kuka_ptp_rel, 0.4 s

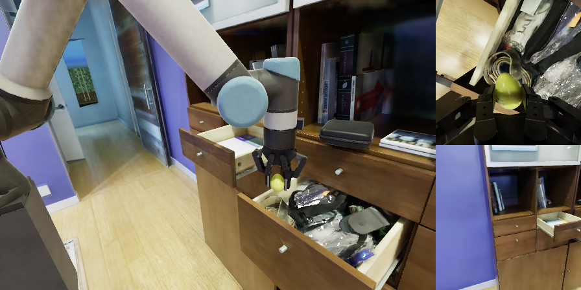R joints -216 -47 99 -142 -90 -63, 586 -258 275, -1 1 -100, 46 -89 -1, 35. Camera 201 -578 587, 51 78 -37, 82 -57 -9

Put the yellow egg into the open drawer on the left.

PTP_REL {A1 0.59, A2 -2.51, A3 0.21, A4 2.30, A5 0.00, A6 0.59}
GRIP(0.0)
